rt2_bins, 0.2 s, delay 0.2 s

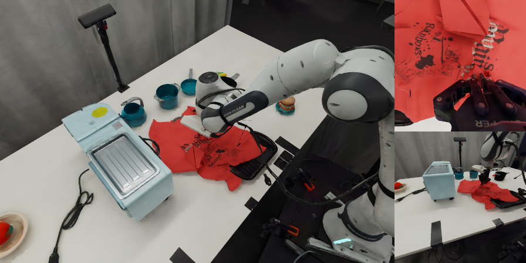R 634 -48 34, 0 0 -100, 100 2 0, 12. Camera 334 481 893, 32 -50 -81, -83 -56 2

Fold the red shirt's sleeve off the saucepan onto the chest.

0 128 128 127 127 128 128 240
